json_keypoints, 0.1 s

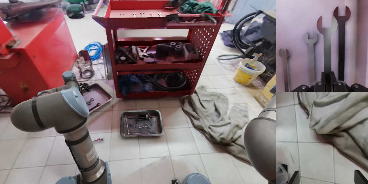R 223 -717 271, 0 38 -93, 0 -93 -38, 88. L 599 404 75, 0 0 -100, -76 -65 0, 12. Camera -106 -15 959, 69 -3 -73, -3 -100 1
{"right": {"points": [222.6, -762.8, 382.4, 223.1, -667.5, 291.7, 222.7, -767.0, 250.9]}, "left": {"points": [598.5, 404.5, 195.4, 586.8, 393.7, 75.4, 611.0, 414.5, 75.4]}}

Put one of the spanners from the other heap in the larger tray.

{"right": {"points": [222.9, -762.9, 382.2, 223.2, -667.6, 291.7, 222.8, -767.1, 250.8]}, "left": {"points": [598.1, 404.7, 186.9, 590.8, 397.8, 66.9, 606.0, 410.8, 66.9]}}
